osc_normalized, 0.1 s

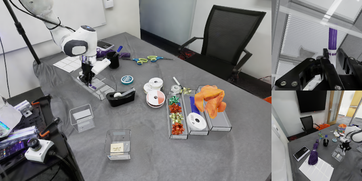R 428 73 37, -22 15 -96, -86 -50 11, 25. Camera 267 -737 620, 40 64 -66, 82 -57 -7

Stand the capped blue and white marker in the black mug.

[-0.002, 0.000, -0.009, 0.000, 0.000, 0.000, 0.46]
